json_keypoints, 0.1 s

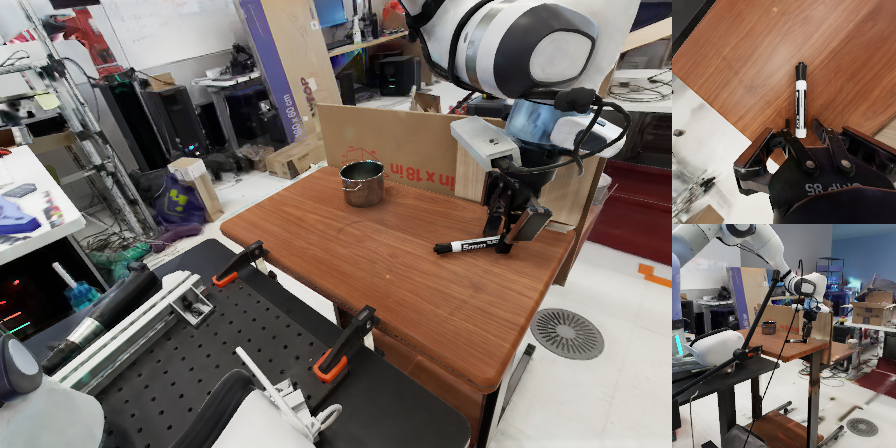R 610 -176 13, -16 14 -98, 67 74 0, 44. Camera 161 -337 359, 52 66 -55, 71 -68 -14
{"arm": {"points": [628.8, -192.9, 130.7, 588.6, -199.5, 13.4, 631.3, -152.5, 13.3]}}

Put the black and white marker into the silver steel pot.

{"arm": {"points": [628.2, -193.5, 132.9, 588.4, -199.8, 15.5, 630.6, -153.2, 15.5]}}
